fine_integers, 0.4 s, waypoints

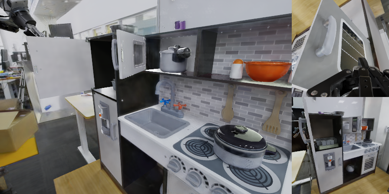R 483 351 315, 36 -39 -85, 71 71 -2, 0. Camera 205 -489 283, 75 60 -28, 62 -78 0
48329,35146,31498,9954,24203,-3089,0

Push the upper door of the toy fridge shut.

48562,34640,31472,9997,23933,-2952,6
